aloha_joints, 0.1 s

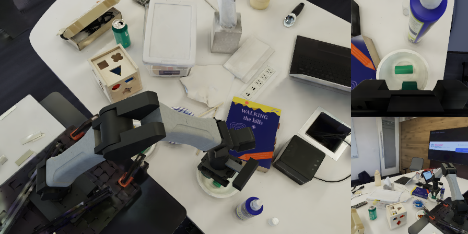R joints -37 138 93 -37 14 50, 343 -274 85, -4 -28 -96, -100 -1 4, 36. Camera 86 -343 932, 34 29 -89, 65 -76 0
[-0.654, 2.407, 1.620, -0.643, 0.246, 0.879, 0.49]

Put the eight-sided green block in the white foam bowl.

[-0.651, 2.403, 1.645, -0.639, 0.221, 0.896, 0.35]
